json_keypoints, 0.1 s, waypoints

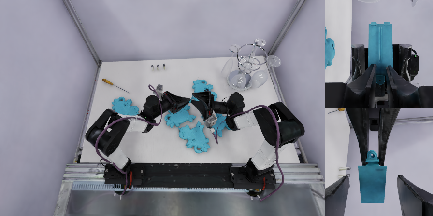R 319 -36 177, 10 99 2, 9 -3 100, 57. L 313 -1 177, 60 -79 -9, 10 -4 99, 12. Camera -152 50 934, 48 8 -87, 4 -100 -6
{"right": {"points": [307.5, -155.7, 173.7, 315.8, -35.0, 138.2, 322.4, -37.6, 215.0]}, "left": {"points": [240.6, 94.1, 188.5, 314.4, -1.8, 193.4, 311.2, -0.3, 161.2]}}

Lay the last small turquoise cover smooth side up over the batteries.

{"right": {"points": [305.5, -157.0, 172.9, 315.9, -36.7, 136.3, 322.9, -39.0, 214.1]}, "left": {"points": [240.9, 94.3, 188.3, 313.8, -1.5, 187.3, 311.9, -0.6, 167.4]}}
